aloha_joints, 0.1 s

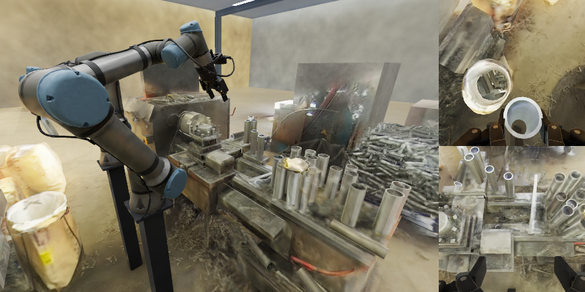R joints -73 -54 -110 -79 84 15, 370 -334 1352, 49 2 -87, 1 -100 -1, 88. L joints 47 -89 -106 -65 87 17, -281 741 1169, -10 19 -98, 86 50 2, 43. Camera -240 -1058 1496, 60 71 -37, 76 -64 0
[0.829, -1.550, -1.851, -1.130, 1.515, 0.290, 0.49, -1.266, -0.937, -1.923, -1.372, 1.463, 0.264, 1.00]

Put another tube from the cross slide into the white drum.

[0.944, -1.581, -1.902, -1.074, 1.539, 0.267, 0.04, -1.266, -0.937, -1.923, -1.372, 1.463, 0.264, 1.00]
